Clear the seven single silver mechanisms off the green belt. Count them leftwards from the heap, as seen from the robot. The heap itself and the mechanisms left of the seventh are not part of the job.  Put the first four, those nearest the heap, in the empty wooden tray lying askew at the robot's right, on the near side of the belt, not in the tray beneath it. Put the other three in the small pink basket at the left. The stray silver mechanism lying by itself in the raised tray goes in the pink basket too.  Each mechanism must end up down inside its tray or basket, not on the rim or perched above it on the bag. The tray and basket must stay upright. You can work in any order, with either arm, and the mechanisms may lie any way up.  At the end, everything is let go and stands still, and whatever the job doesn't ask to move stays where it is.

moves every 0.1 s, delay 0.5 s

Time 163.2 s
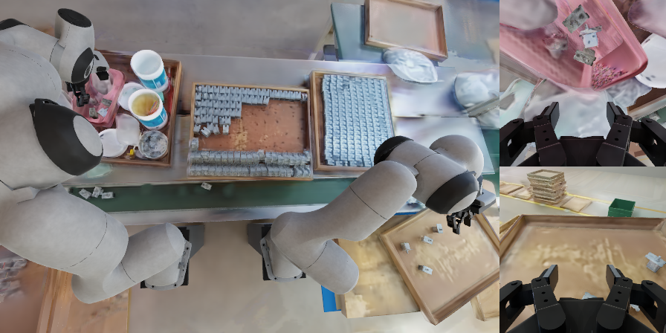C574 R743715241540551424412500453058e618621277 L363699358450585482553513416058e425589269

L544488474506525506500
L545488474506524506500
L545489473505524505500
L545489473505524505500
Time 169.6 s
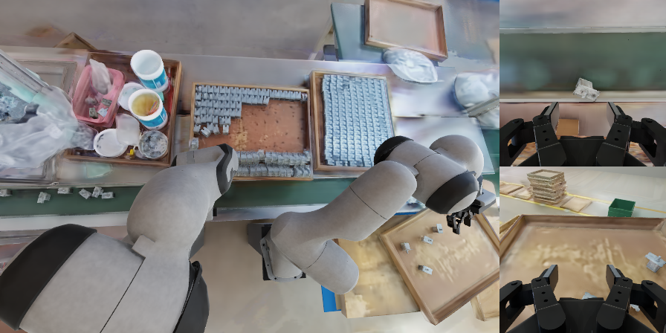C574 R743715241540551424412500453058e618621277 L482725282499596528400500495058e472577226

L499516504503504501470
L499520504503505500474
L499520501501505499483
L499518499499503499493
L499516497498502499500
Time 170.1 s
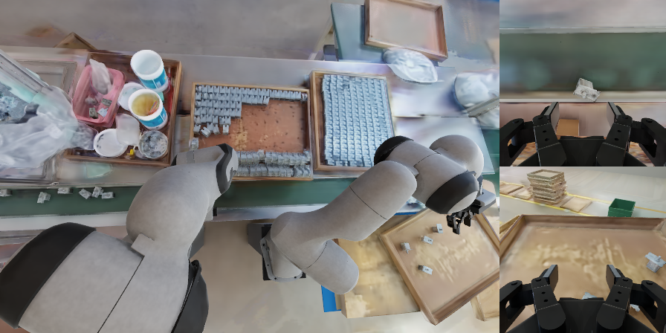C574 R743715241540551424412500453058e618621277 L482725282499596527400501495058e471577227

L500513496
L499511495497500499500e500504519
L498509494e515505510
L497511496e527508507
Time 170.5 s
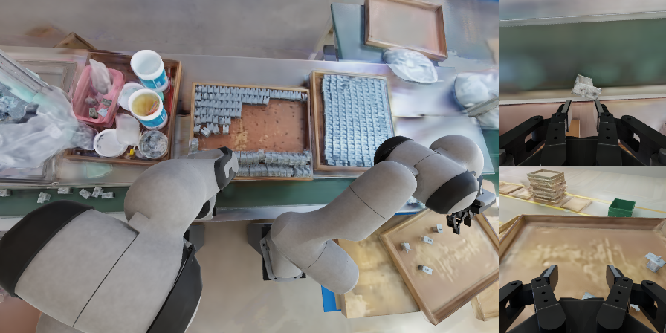C574 R743715241540551424412500453058e618621277 L482730285499594533400499499028e469576233

L496513497
L494512497498500503500
L492511496497499503500
L491509496497499503500
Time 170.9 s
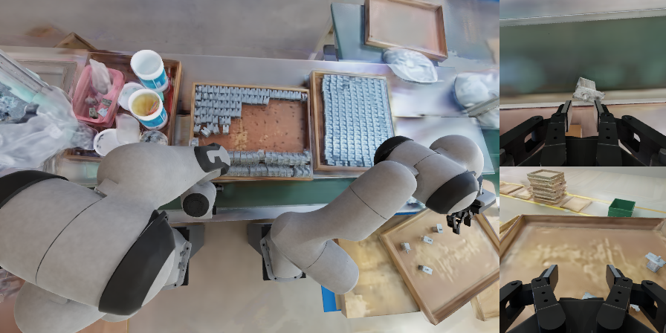C574 R743715241540551424412500453058e618621277 L483733286501595532400501500028e460576243

L492507496497499503500
L492506495497499503500
L493505495497500503500
L494505495497500503500
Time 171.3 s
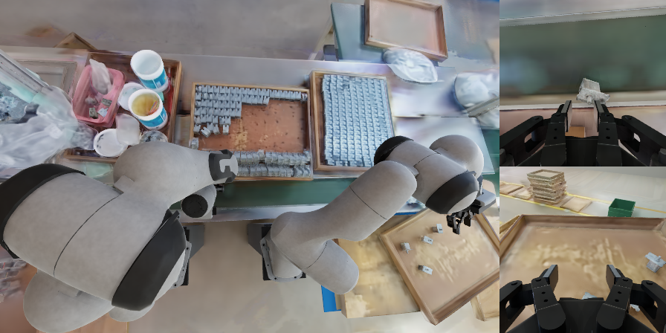C574 R743715241540551424412500453058e618621277 L484735286503594533400503501028e463577244

L496504496498500502500
L498502498
hold
hold
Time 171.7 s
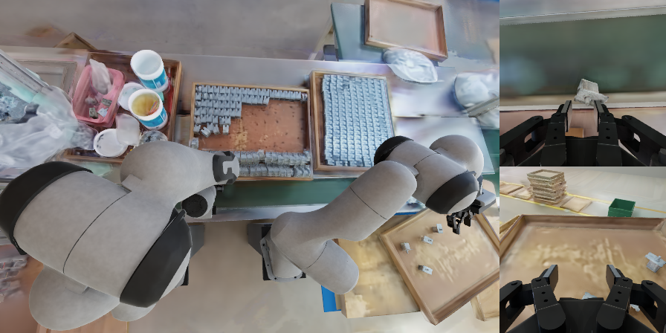C574 R743715241540551424412500453058e618621277 L483736286502594533400502501028e465577245

L500500499500500500472
L500500499500500500472
L500499499500500500476
L499500498500500501485
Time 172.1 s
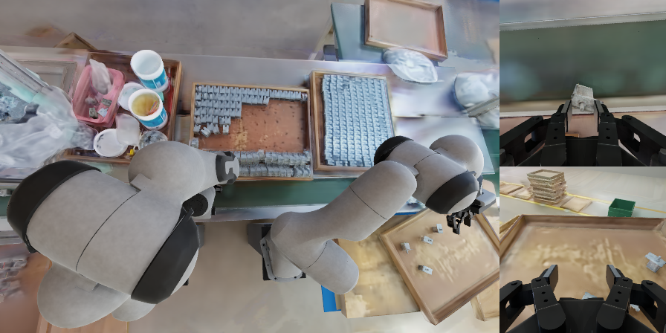C574 R743715241540551424412500453058e618621277 L482737285500595531400500501028e467578245

L500500500500500500494
L500500500500500500494
L500500500500500500494
hold
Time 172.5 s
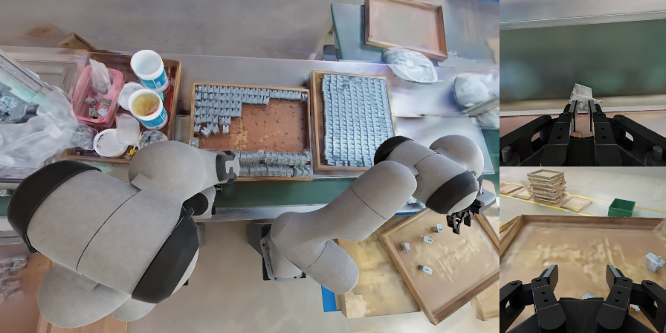C574 R743715241540551424412500453058e618621277 L482736286501595531400500501015e467578245

L501496492495500499494
L501491483489501499494
L501487477485501499494
L502485476484502498494
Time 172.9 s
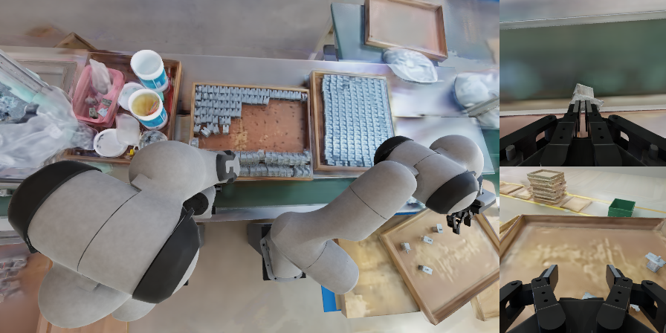C574 R743715241540551424412500453058e618621277 L482736286501595530400500501006e468578245

L504487484490499500494
L505490491496496501494
L508490497500493501494
L511488499502491501494
L513485499501490499494
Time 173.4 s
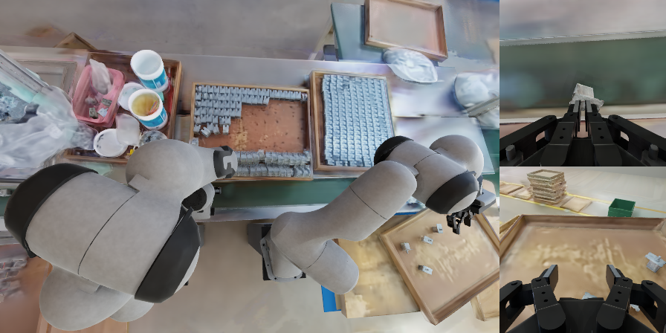C574 R743715241540551424412500453058e618621277 L481734280501598519400501500006e468578244

L515482499501489498494
L516480497500488496494
L517479495500488495494
L519479492499489494494
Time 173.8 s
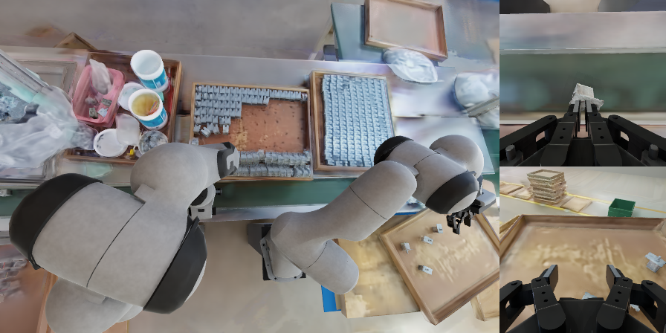C574 R743715241540551424412500453058e618621277 L483731278501599513400502495006e470578241

L520479490499490493494
L521479488498490493494
L522478487498491493494e492497473
L524476488499490492494
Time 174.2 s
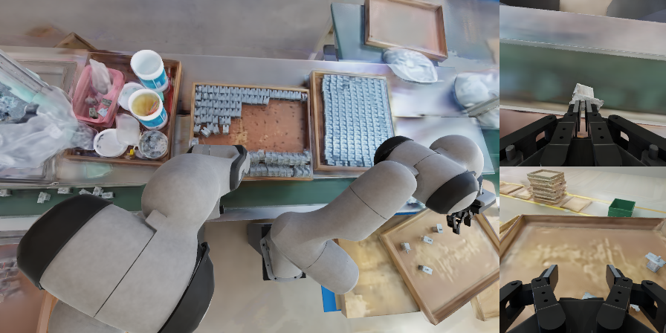C574 R743715241540551424412500453058e618621277 L488725278502599514402504483006e473578233

L526474489500490490494
L526471492501489489494
L524469492502489488494
L519468497503487487494
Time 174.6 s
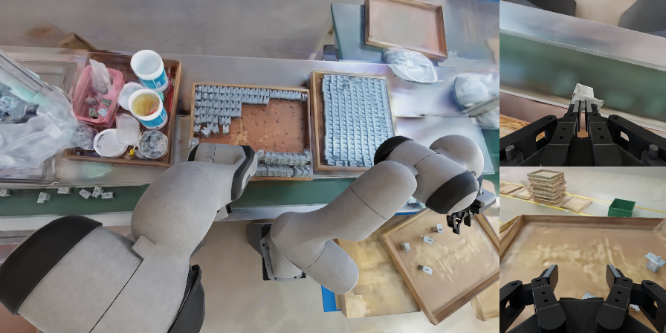C574 R743715241540551424412500453058e618621277 L494718276507599514404510473006e470576226

L513468502505486487494
L504469510506485486494e474502463
L498469517508483486494e470502467
L491472523508481485494
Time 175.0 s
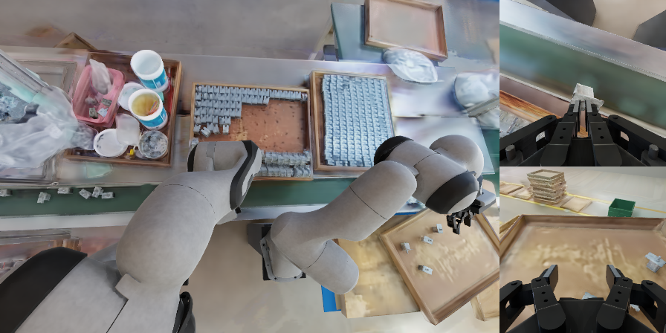C574 R743715241540551424412500453058e618621277 L503709275516598515409520464006e468576217

L488476528509480486494
L482483533509479488494
L478489535509478490494
L480497525506483493494
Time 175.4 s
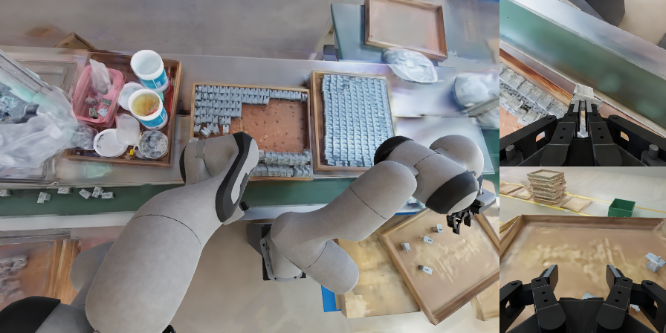C574 R743715241540551424412500453058e618621277 L509699278525594522417533456006e465577207

L477502525506484495494e482499498
L474504528506483495494e481498502
L477507523504485496494
L474509524503483496494
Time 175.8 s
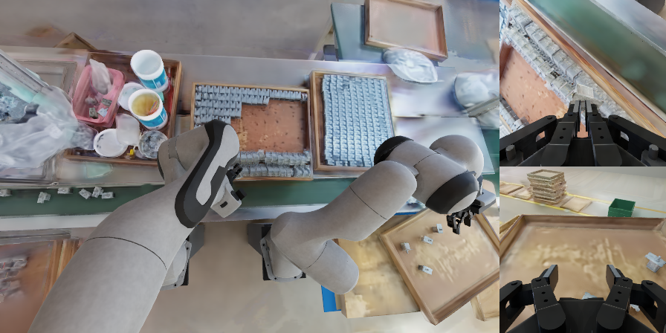C574 R743715241540551424412500453058e618621277 L507686289534586538434551445006e456577199

L470511527504481497494
L472512524503483498494
L469514524503482498494
L466516525502481499494
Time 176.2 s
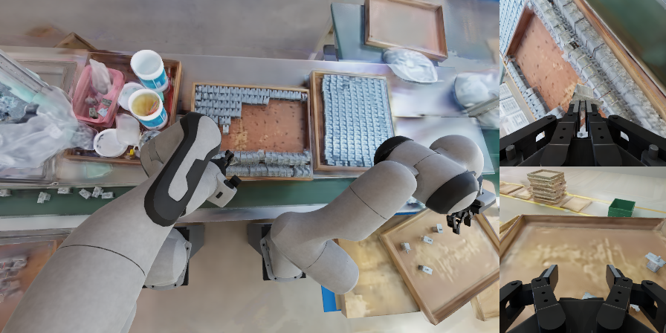C574 R743715241540551424412500453058e618621277 L502681299533580550447560440006e453578197

L468517522501483499494
L465520522501482500494
L462521524500481500494
L466523520499482500494
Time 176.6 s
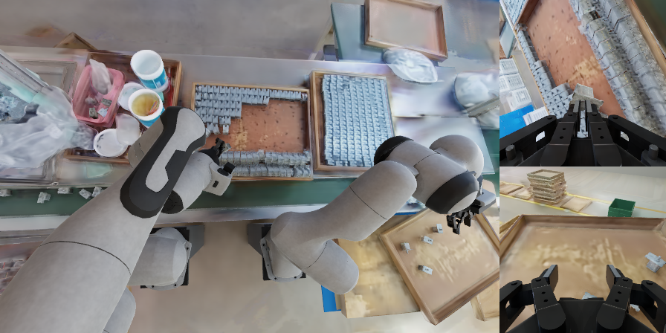C574 R743715241540551424412500453058e618621277 L496679309528575560460566436006e451577197

L464525520499482500494
L461525521499481500494
L464525519498482500494e501492526
L461524520498482501494e505493527
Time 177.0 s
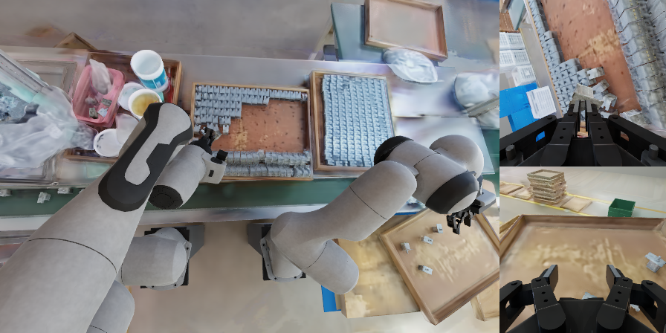C574 R743715241540551424412500453058e618621277 L487677318519570569473571435006e448577198

L458523522498481501494
L460523520498482502494
L457523520498481501494
L455524519497479501494
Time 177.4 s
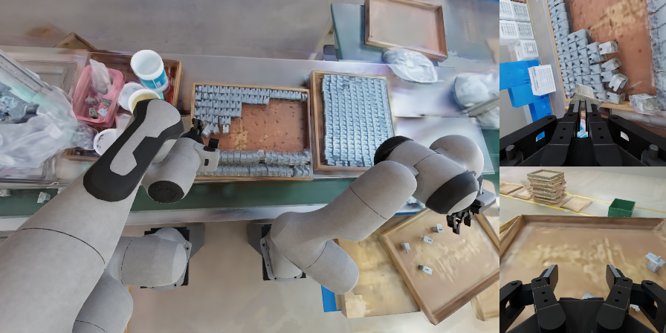C574 R743715241540551424412500453058e618621277 L478677325508567574486574434006e446576200

L459524516497481501494
L456524515496480501494
L453525515496479501494
L458525511495481501494
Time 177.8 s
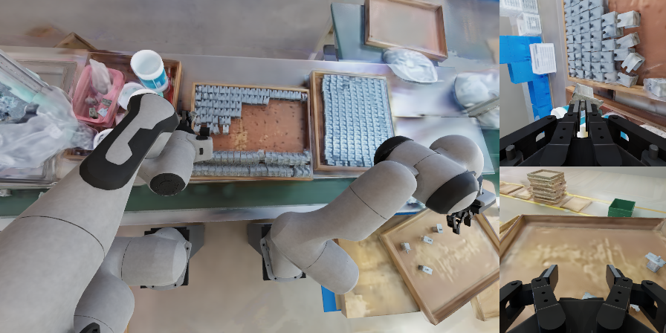C574 R743715241540551424412500453058e618621277 L468677332496564576497576436006e447575204

L456525511494480501494
L453525510494479500494
L459525507493483501494
L455525506492482501494
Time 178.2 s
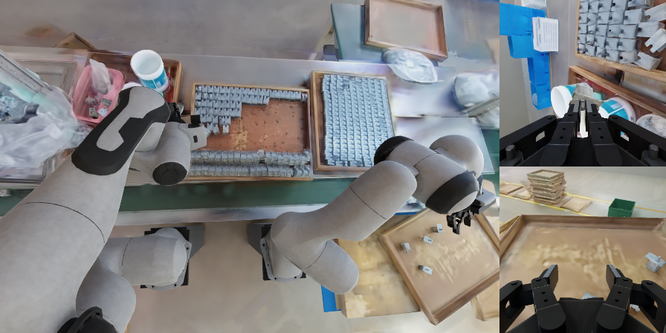C574 R743715241540551424412500453058e618621277 L457676338483562576510578438006e448574207

L452525506491479501494
L459526503491483501494
L456526503490482500494
L452527503489480499494
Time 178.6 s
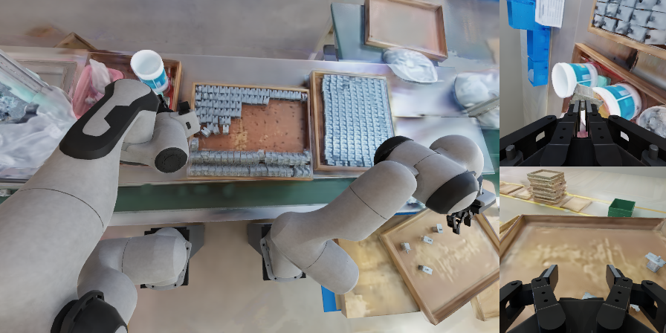C574 R743715241540551424412500453058e618621277 L446676343471562573524579443006e448574211

L459527500490483500494
L455528500489482499494
L452529500488480498494
L446529500486477496494
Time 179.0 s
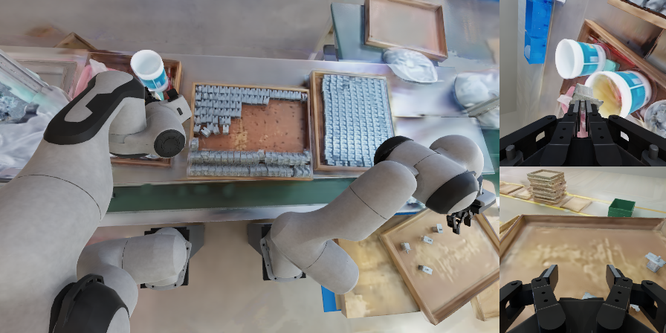C574 R743715241540551424412500453058e618621277 L436675347460563567536578448006e448573215

L443530501485476495494
L442532501484476494494
L443534500484476493494
L444537499483476492494
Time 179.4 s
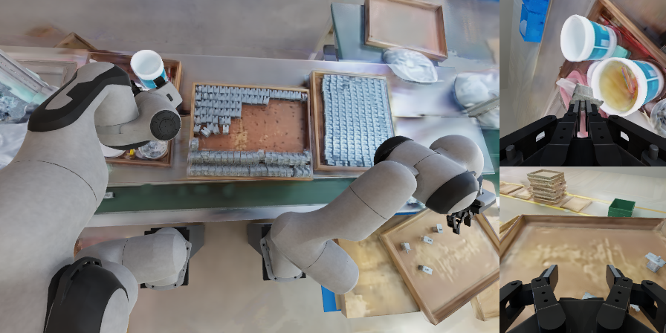C574 R743715241540551424412500453058e618621277 L426674350451565558547576454006e448573220

L446539497483477491494
L448541496482477490494
L450543495481478489494
L453546493481479488494
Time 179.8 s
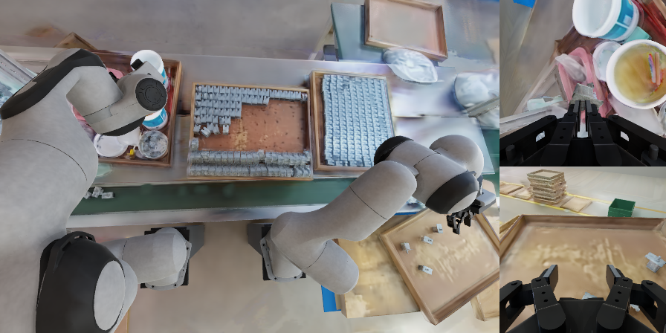C574 R743715241540551424412500453058e618621277 L412673353444572542562570464006e446572226

L456548492481480487494
L459550491481480485494
L462551490482481483494
L465552489482482482494
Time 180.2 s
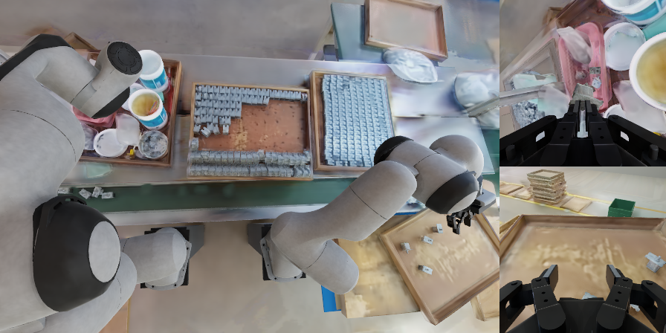C574 R743715241540551424412500453058e618621277 L399675355444578527575562475006e443573234

L468553489483483481494
L478547488485488485494
L482546488485490485494
L486545487486491485494
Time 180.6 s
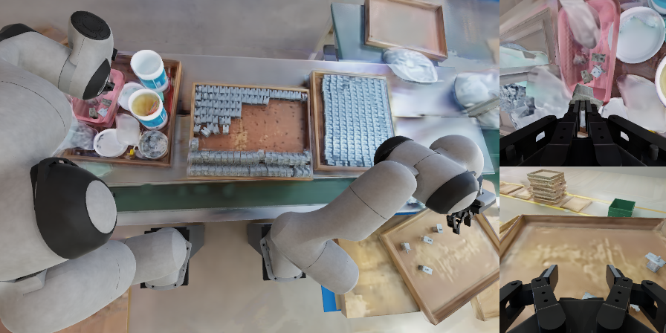C574 R743715241540551424412500453058e618621277 L386679356452588506587548489006e439576247

L488544486486491485494
L491540485488494488494
L493540485488495488494
L496539484489496488494
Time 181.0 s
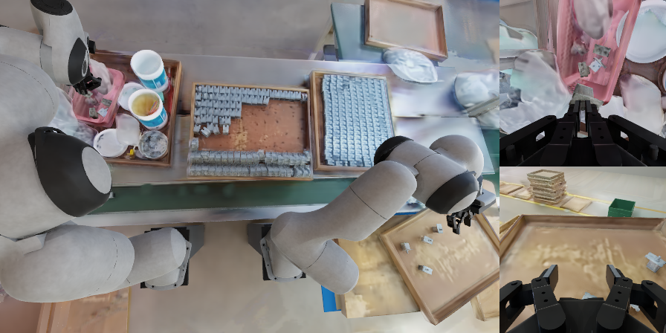C574 R743715241540551424412500453058e618621277 L376685357466594494594535502006e434579256

L497538483489496488494
L496538483489496489494
L496538483489496489494
L497538483490496488494
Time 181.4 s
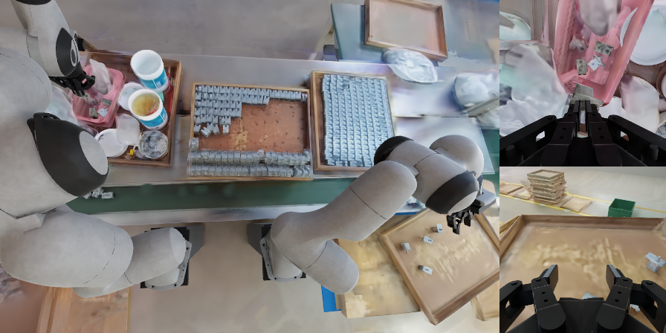C574 R743715241540551424412500453058e618621277 L372688357475596488596526510006e431583262

L499536483490497489494
L501534483491499490494
L503532483491500492494
L505531483491501493494
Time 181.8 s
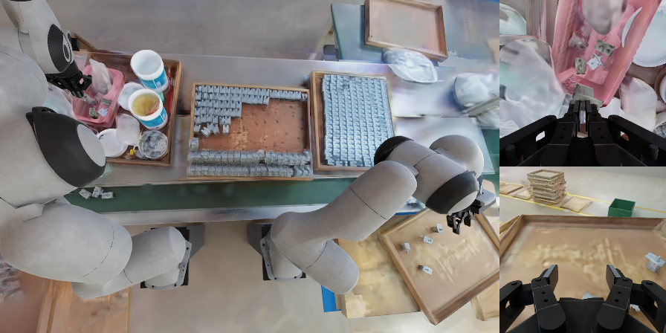C574 R743715241540551424412500453058e618621277 L370691357481597486597521515006e429585265

L506530483491501493494
L506530483491501493494
L504527486493501494494
L501519491495501496494
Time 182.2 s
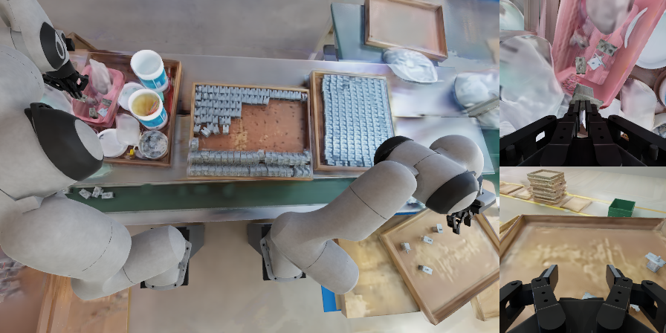C574 R743715241540551424412500453058e618621277 L368692357486598484597517519006e427587267

L500509496497501498494
hold
L500495501
L500494500
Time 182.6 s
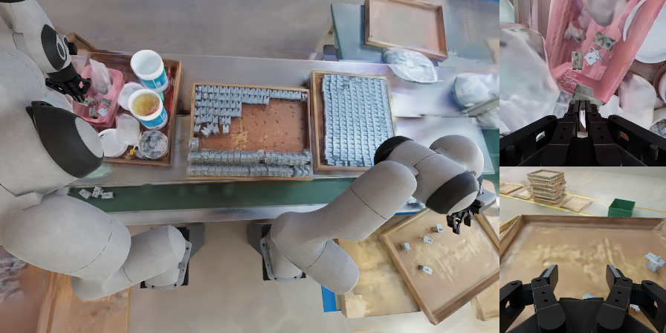C574 R743715241540551424412500453058e618621277 L369696354490597480597514518006e426588268

L501496499
L502498498
L502499497
L502499497
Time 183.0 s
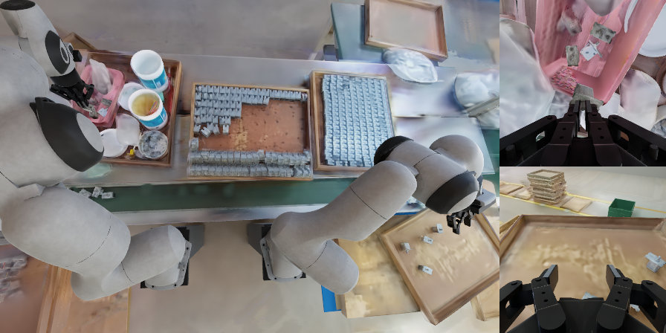C574 R743715241540551424412500453058e618621277 L369701353492597476598512516006e425590271

L502499497
L502499497
L502499497
L502500497
L502501498
L501501498
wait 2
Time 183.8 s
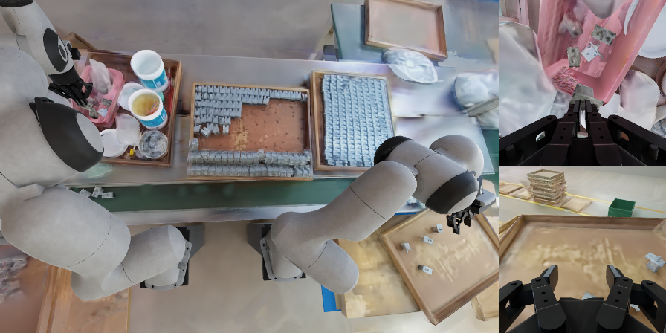C574 R743715241540551424412500453058e618621277 L369700353492597476598512516006e425590271

hold
L499500502
L499500502
L498515503501500498494
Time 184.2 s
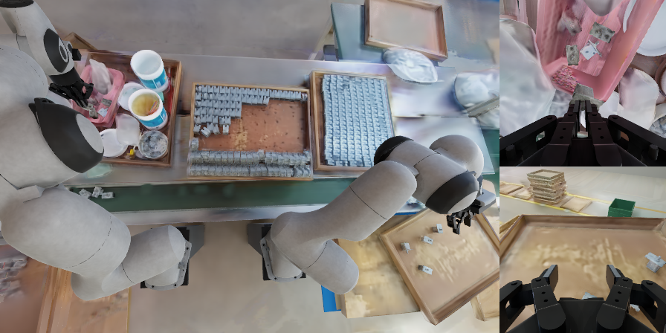C574 R743715241540551424412500453058e618621277 L369700353492597476598512516006e425589270

L496530505500500495494
L495540506500501493494
L493549507500501494494
L491553508500501496494
L492551510
L493547511
L494538512
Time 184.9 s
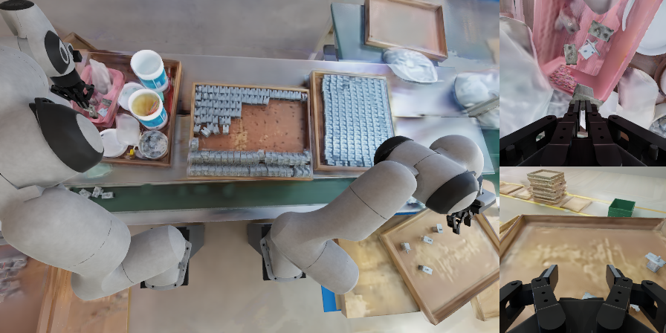C574 R743715241540551424412500453058e618621277 L370702352494597476598510516006e424590271

L494531512
L494523512
L494518512
L495513511502500498514
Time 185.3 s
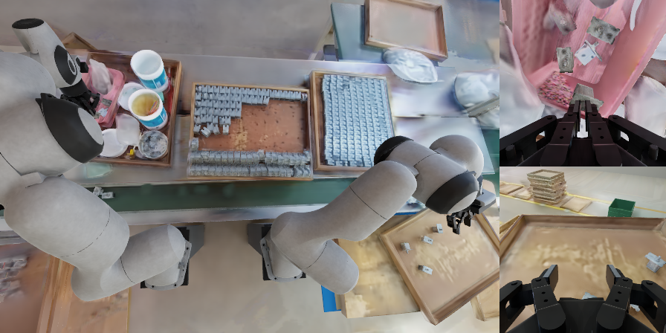C574 R743715241540551424412500453058e618621277 L369716351497597475598507516006e421595276

L495509511502500498514
L496507510501500498513
L496507510
L497507510
